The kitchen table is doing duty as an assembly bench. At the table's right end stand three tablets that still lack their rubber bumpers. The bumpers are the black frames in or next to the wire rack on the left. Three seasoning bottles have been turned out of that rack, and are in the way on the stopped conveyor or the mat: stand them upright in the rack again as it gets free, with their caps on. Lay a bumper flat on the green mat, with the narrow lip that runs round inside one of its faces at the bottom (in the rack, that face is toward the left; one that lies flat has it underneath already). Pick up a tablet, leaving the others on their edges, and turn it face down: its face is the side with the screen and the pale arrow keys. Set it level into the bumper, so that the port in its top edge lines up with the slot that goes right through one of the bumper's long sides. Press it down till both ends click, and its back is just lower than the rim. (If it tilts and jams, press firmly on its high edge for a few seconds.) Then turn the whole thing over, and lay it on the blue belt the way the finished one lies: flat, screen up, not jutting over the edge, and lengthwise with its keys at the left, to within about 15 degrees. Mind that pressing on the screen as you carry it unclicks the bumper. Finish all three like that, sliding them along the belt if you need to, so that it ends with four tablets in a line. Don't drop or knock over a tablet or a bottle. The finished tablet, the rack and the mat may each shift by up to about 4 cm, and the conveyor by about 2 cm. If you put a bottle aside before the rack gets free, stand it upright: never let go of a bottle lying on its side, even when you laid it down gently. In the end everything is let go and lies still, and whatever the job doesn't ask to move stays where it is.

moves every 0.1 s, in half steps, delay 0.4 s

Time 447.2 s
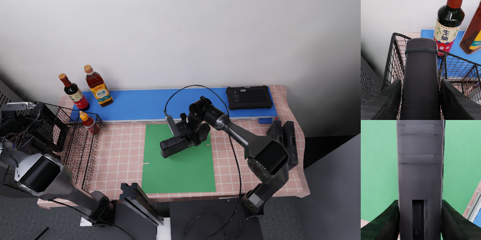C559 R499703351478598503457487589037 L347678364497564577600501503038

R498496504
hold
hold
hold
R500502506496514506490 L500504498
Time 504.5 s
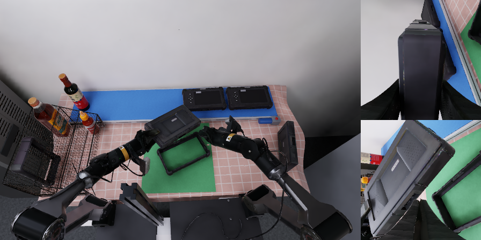C559 R513684345436560548565576492000 L472685345574524563483597483035

R551568517478462463500 L506546470486510503490
R545572520478462465500 L504546470486512501490
R539574522478460469500 L504546470486512501490
R529578524477460471500 L504544468486512501490
R519582523477458471500 L506542466486512503490
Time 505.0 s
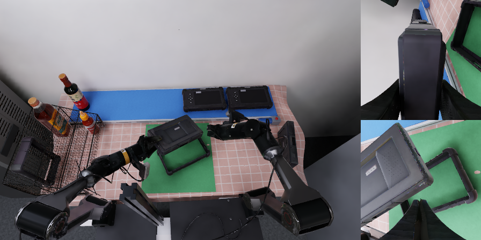C559 R524693349446579529583555503000 L474692341578530555479595478035

R507580520477462473500 L504540468486510503490
R497574512479464477500 L504538470486510501490
R494562506481470481500 L501534474486508499490
R492552498483476485500 L501524480490506499490
R494546494485482489500 L501516482494504500490
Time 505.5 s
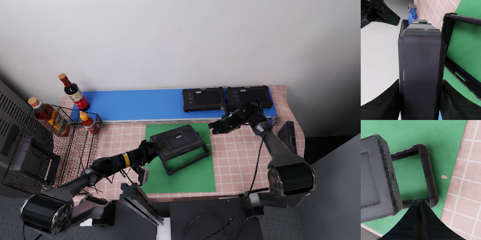C559 R530705357460591509590537523000 L474699337581535547476593473035

R494540492484484491500 L501514486
R497536490484488491500 L501512486
R497532488484490491500 L499512486
R499532488486490491500 L499512486
R499532488486490491500 L501510488
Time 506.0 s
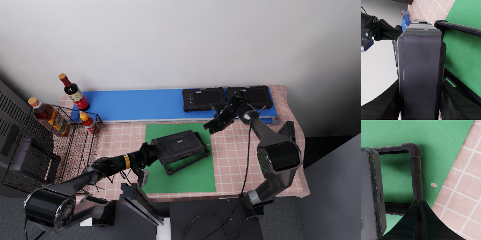C559 R528714361469595498588529538000 L475702335582537543474592470035

R499532488486490491500 L500506494
R501526486486494493500 L500504498
R505520484486496495500
R507516482488498497500
R507516482488500497500
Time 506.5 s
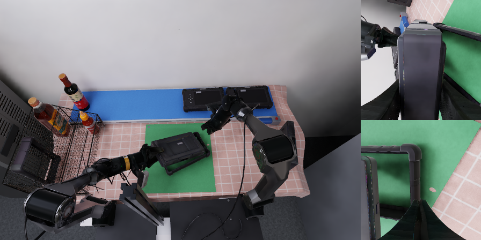C559 R526718363473596494586527543000 L475703333583538542474591469035

R507516482488500497500
R507516480488500497500
R505514484490500497500
R505510486492500498500
R503508490494500498500
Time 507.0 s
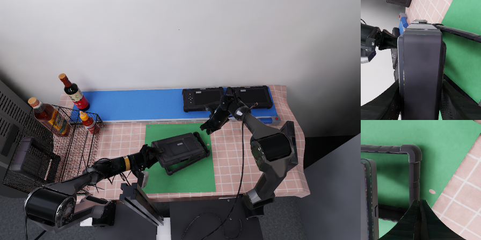C559 R526719363474596493585526545000 L475704333583538542474591469035

R502506494
R502504496
R500502498
hold
hold
